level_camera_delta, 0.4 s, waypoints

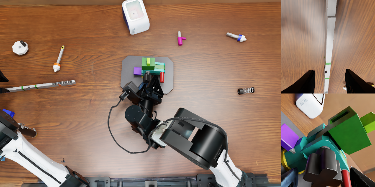R 35 826 320, 19 12 97, 55 -83 -1, 62. L -497 821 299, 23 96 19, -18 -15 97, 37. Camera 896, 0 95 31, 100 0 0

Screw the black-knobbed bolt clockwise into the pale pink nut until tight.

R491496502499499458501 L500500500500500500499
